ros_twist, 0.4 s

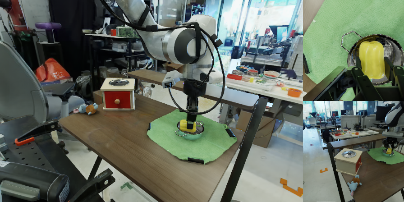R 725 -64 56, -3 -3 -100, 82 57 -4, 40. Camera 244 -343 379, 65 64 -41, 72 -70 3

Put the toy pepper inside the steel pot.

twist: {linear: {x: -0.001, y: -0.001, z: -0.026}, angular: {x: -0.01, y: 0.01, z: -0.01}}
gripper: {position: 0.000}
